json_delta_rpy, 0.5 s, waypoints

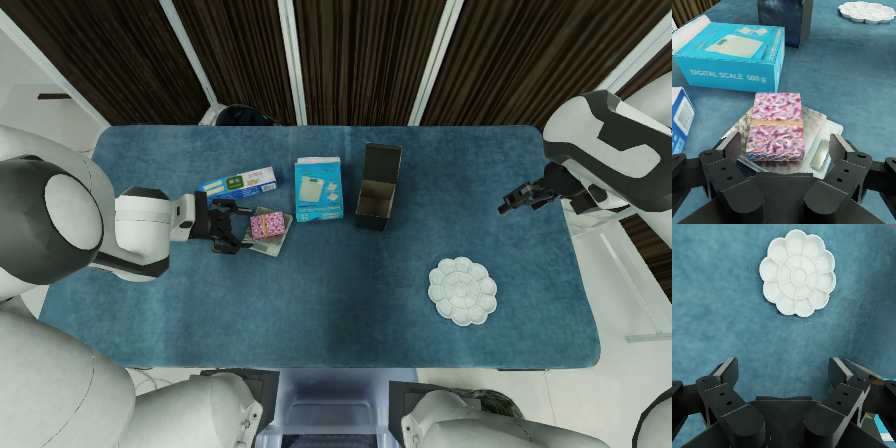R 442 -365 233, -8 22 -97, -33 91 24, 85. L 423 249 54, 21 -79 -57, -97 -26 0, 82. Camera 115 0 870, 38 3 -92, 7 -100 0

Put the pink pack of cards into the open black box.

{"right": {"rotation": {"roll": 0.0, "pitch": -0.1, "yaw": 0.0}}, "left": {"position": {"x": 9.9, "y": 1.5, "z": -13.7}, "rotation": {"roll": 0.1, "pitch": -0.4, "yaw": 0.7}, "grip": 0.50}}
